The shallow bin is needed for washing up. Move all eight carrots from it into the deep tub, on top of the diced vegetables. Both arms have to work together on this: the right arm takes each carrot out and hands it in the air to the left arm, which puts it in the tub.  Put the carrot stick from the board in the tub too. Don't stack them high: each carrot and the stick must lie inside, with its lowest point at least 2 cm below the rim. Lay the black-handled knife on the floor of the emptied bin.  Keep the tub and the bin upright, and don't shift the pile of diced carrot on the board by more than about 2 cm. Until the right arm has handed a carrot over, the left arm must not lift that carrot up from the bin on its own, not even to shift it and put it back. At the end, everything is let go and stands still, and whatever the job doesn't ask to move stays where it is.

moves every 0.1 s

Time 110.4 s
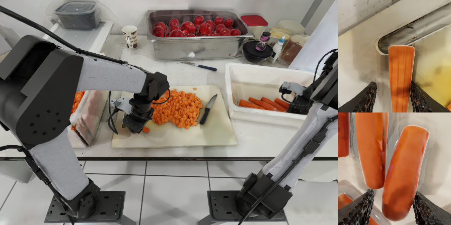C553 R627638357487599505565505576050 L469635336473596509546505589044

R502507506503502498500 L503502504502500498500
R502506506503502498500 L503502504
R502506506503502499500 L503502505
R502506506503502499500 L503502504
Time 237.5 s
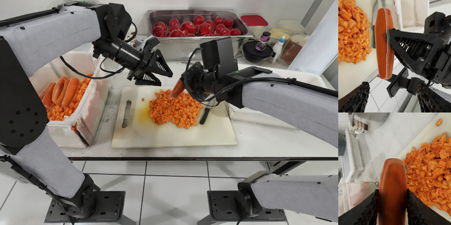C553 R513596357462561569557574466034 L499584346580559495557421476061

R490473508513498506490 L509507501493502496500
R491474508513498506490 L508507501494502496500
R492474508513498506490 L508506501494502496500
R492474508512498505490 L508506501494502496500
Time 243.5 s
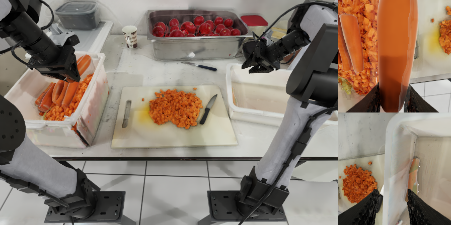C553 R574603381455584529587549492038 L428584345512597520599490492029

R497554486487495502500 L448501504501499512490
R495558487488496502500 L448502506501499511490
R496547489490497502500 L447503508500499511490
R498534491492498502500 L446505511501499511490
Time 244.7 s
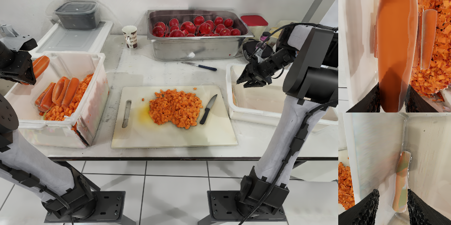C553 R575619379453586519587549491038 L397585344492597525599509496029

R498498495 L478523511498499503490
R498498496 L478524509498499503490
R499498498 L478523509499498503490
R499498499 L479522509499498503490
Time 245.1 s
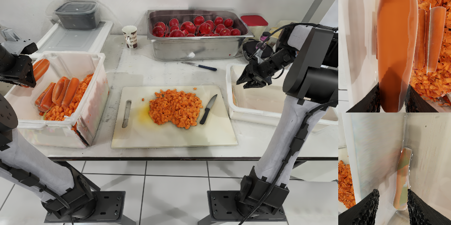C553 R574619378453586518586550490038 L395588345492597525599510495029

L479521509499498503490
L479520509499498503490
L479520508499498502490
L482519508498498502490
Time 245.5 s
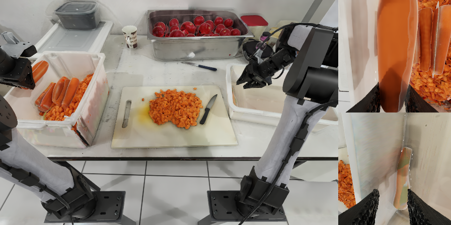C553 R574619378452586517586550490038 L392590345491596525599511495029

L484517508498498502490
L486515508498498502490
L487515507498498502490
L487515507498498501490
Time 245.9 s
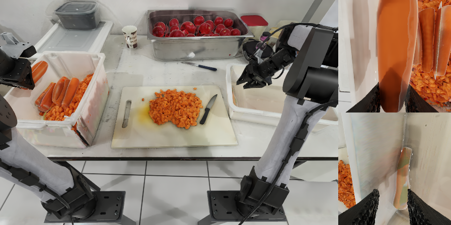C553 R574619378453586517586550490038 L392591345490596525599511495029

L487515507498498501490
L489513506
L492507503
L496501501
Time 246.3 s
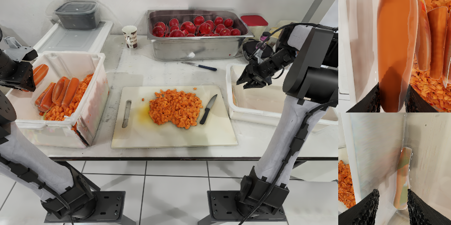C553 R574619378453586517586550489038 L389595347490597523599512496029

L498499500
hold
hold
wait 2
R498510501501501500500 L501510500
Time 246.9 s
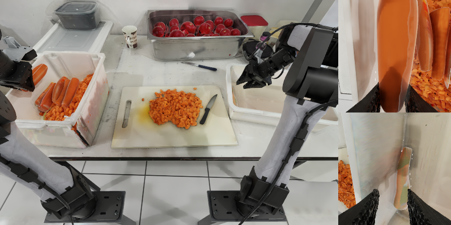C553 R574619378452586517586550489038 L388595347489597524599512496029

R496521502501503500500 L501521500
R496519502 L501519500
R498516508504503499500 L500513501
R500513512506503498500 L497506504503500502490
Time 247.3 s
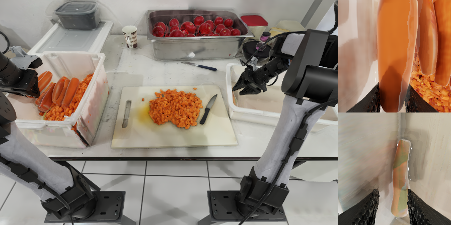C553 R572626375452586514585550485038 L389601346491597521599511496029

R500514511506503498500 L498506503502500502490
R500512510505502498500 L499507502
R501508511506502498500 L499507502
R501506511506501498500 L499507501
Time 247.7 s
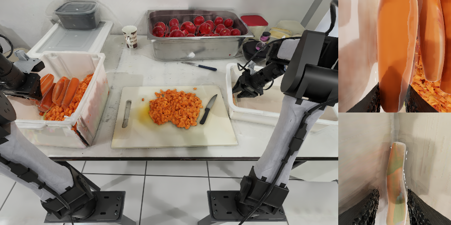C553 R571631376453587516585550484038 L389605347490597522599511496029

R501505509505501499500 L500504501
R500504508504500499500
R499505508504500500500 L499498502
R498508507503500500500 L500497501
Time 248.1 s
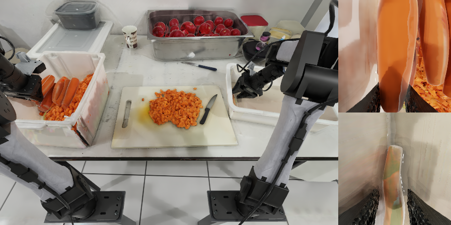C553 R571633377454587518586549484038 L389607347490597522599512496029

R497509506503500500500 L500497500
R497508505 L501498500
R497506505 L501498500
R497505505 L501497500
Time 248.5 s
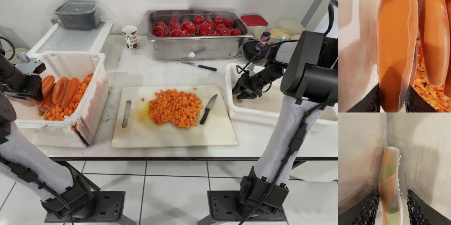C553 R572634377455587519586548484038 L388607347489597522599512496029

R496504505 L501497500
R496504505 L501497500
R496503504 L501497500
R496502503 L501497500
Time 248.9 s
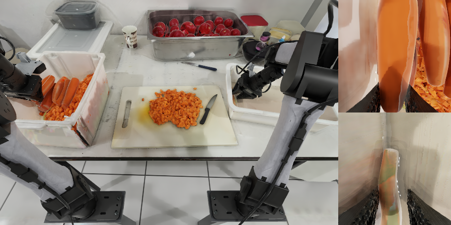C553 R572634377455587520586548484038 L388607347489597522599512496029

R496502502 L501497500
R496502501 L501497500
R496502501 L500497500
R496501500
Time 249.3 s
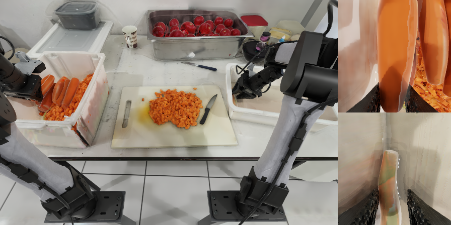C553 R572635378455587520586548484038 L388606347489597523599512496029

R496501500
R497501500
R497501500
R497501500
R497501499
R498501499
hold
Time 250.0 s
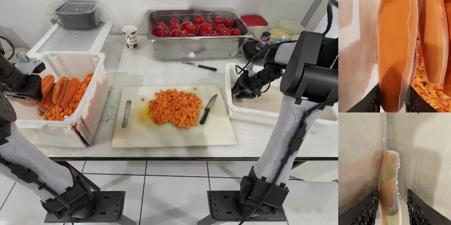C553 R571634378455587521586549485038 L388606347489597523599512496029

hold
hold
hold
hold
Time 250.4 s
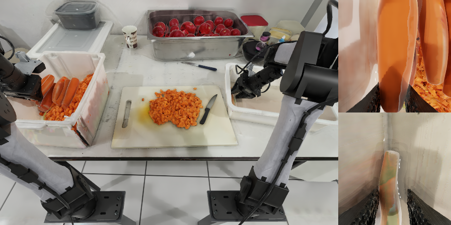C553 R571634378454586521586549485038 L388606347489597523599512496029

R500501499499500500462 L500500500500500500514
R500501499499500500462 L500500500501500500512
R506503498499500497478 L500500500500500500510
R506502498499500498478
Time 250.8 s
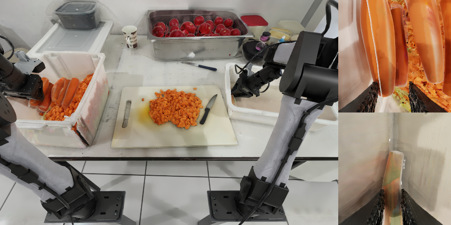C553 R570634379452585521585551486023 L388606347489597523599513496040

R506502498499500498478
R505502498
R507489498 L503488500
R509475498 L504474500
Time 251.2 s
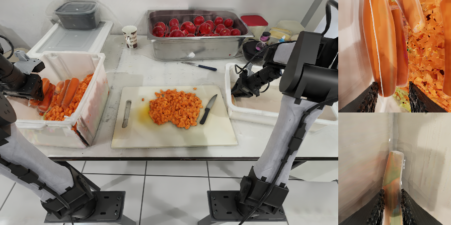C553 R570634378452585520585551486023 L388604347488596524599513496040

R512453497 L511455499500500499500
R516433498 L519444496499501496500
R516428497 L530459492496502493500
R515431492 L536477489495502490500
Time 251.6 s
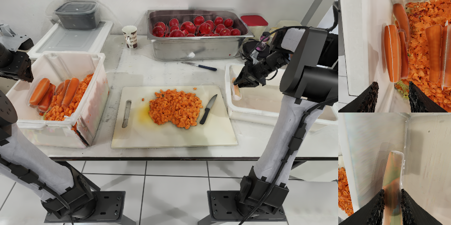C553 R572620381452585520585551487023 L390587350485594530598517496040

R513436487 L539495487493502488500
R510452486 L531501488494501489500
R497456484499502500490 L534497492496502489500
R486460480499503502490 L540494495498502487500
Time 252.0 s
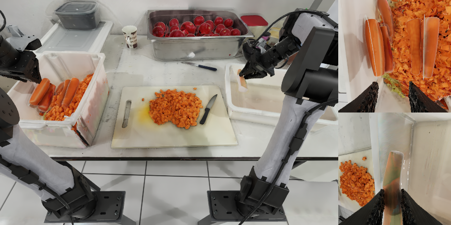C553 R573610380452585519585551486023 L396587348492596525599510494040

R486462483501504502490 L536493496499502489500
R478460484504505502490 L540492497500503488500
R468461484506505504490 L543492496500503487500
R460463486507506505490 L550492497499504485500
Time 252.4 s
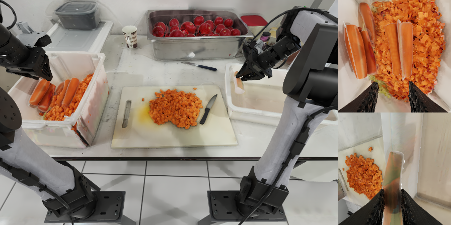C553 R565606373449585515583553481023 L407585350501596527599502489040

R459463492510507506490 L554493496499504484500
R461464496511508506490 L554494495498503483500
R462464497512508506490 L554494494498503483500
R463465498512509507490 L554496493497503483500
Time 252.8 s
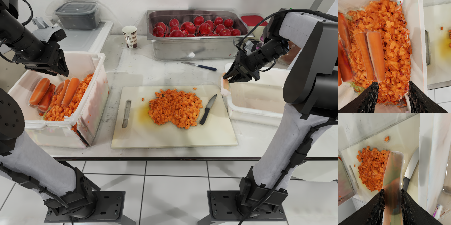C553 R551603368446582518579557477023 L421582351513595529598492484040

R462465498512509507490 L554498493496503482500
R462464499513509507490 L554501492494503482500
R462464499513508508490 L554503491493503482500
R462464500513508508490 L554505491492503482500
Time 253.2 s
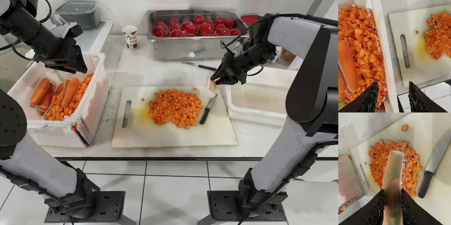C553 R538601364443579522575561474023 L436581352525593528596480479040

R462464500513509509490 L553505491491503482500
R462464500513509509490 L552505491491503483500
R462463500513509509490 L552505492490503483500
R463462502513509509490 L551507492490503483500
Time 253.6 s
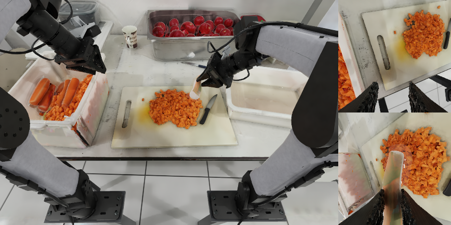C553 R526599360440576525571565471023 L449581351536590523592470476040

R463463502513509509490 L551509494489503483500
R464464502513510509490 L550511495488503483528
R466464503514511508490 L550511499489504483528
R480465508514510506490 L550513502489504483515
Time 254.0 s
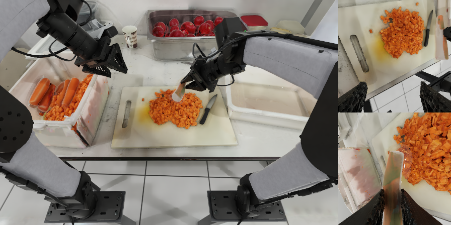C553 R511597355436572528565570469023 L465581349549586516585456473067

R493466514514509505490 L550515503488503483500
R503468517514508504490 L550516503488503483500
R506471515513506502490 L550514503489503484500
R506472513513505502490 L550513503489504484500
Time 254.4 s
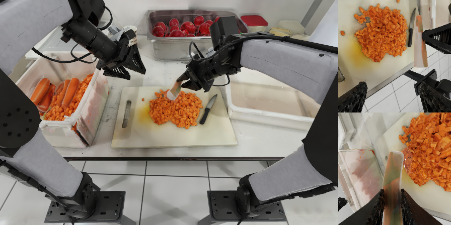C553 R509596356436570531562571468023 L478582350560580509578444472067

R506472512513505502490 L551513504489504484500
R505474511512504502490 L537513503490503487500
R504481509509503501490 L534513503490502488500
R503491506505501500490 L531512502490502489500
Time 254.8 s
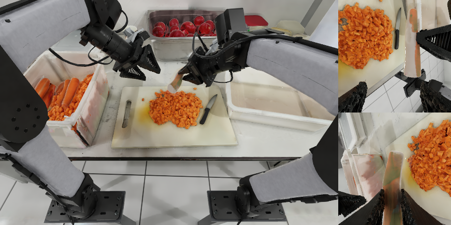C553 R510589358436566540560575473023 L489583351567574504572436472067

R501498504 L533513502490503489500
L526514500491503491500
L522513500491502492500
L520512500492502493500
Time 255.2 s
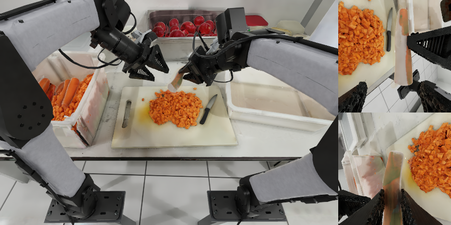C553 R510589359436565541560575473023 L495583351572570501567431472067

L521512500492503493500
L520514500492503493500
L518514500492503494500
L517513500492502494500
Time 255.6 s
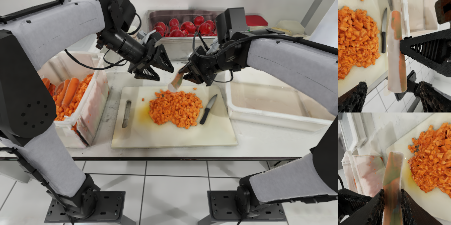C553 R510589359436565541560575473023 L499584351574567499564429472067

L517514499492503494500
L517514499492503494500
L513514498492502495500
L511514498492502496500
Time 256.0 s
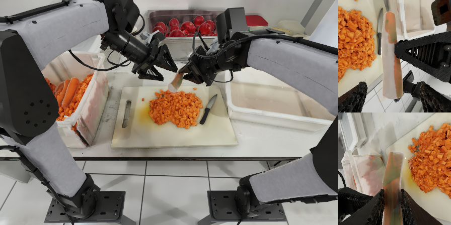C553 R510589359436565541561575474023 L501584352576565498562427473067

L508513498492502497500
L508513498493502497500
L508513498493502497500
L508513498493502497500
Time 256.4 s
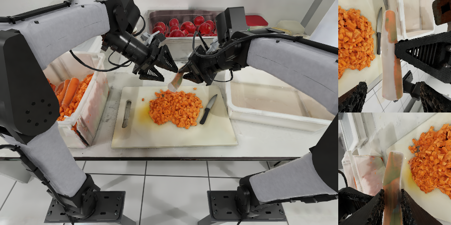C553 R510589359436565541561575474023 L502584352576565497562426473067

L506512498494502498500
L504508498496501499500
L501502498
hold
